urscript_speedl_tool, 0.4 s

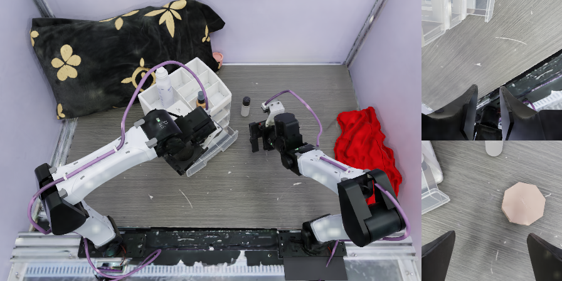R 168 882 521, -27 57 77, 95 1 32, 85. L -96 752 353, 8 95 31, 70 16 -70, 26. Camera 966, -1 87 49, 100 1 0

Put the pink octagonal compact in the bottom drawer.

speedl(in_tool([0.029, 0.060, 0.068, -0.14, -0.11, 0.13]), a=5) # right
rq_move(9) # right
speedl(in_tool([0.104, 0.011, 0.179, 0.17, -0.02, 0.13]), a=5) # left
rq_move(181) # left
